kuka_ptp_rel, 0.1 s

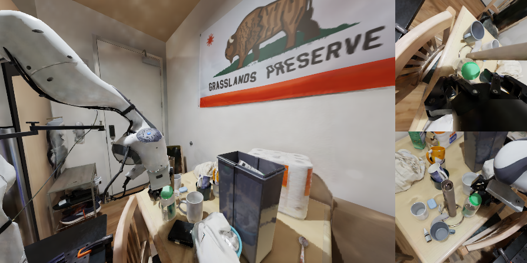R joints 10 -10 -10 -157 56 154 10, 437 40 179, 27 40 -87, 81 39 43, 78. Camera 250 -452 530, 62 78 -12, 78 -62 0

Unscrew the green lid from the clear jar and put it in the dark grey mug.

PTP_REL {A1 0.26, A2 0.59, A3 0.03, A4 0.22, A5 0.92, A6 0.23, A7 -0.68}
GRIP(77.9)
